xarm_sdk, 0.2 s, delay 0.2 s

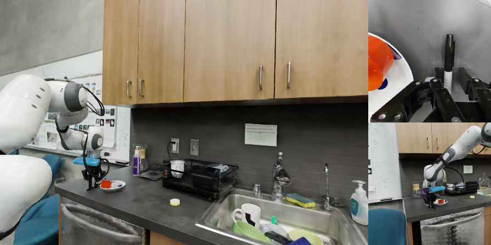R 568 371 140, -2 2 -100, -31 95 2, 29. Camera -162 -544 517, 91 42 0, 42 -91 2
arm.set_servo_cartesian([568.1, 371.4, 140.0, 178.6, -0.7, -161.7])
arm.set_gripper_position(285)

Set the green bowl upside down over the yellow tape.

arm.set_servo_cartesian([569.6, 331.9, 227.0, 179.7, -0.9, -174.8])
arm.set_gripper_position(278)
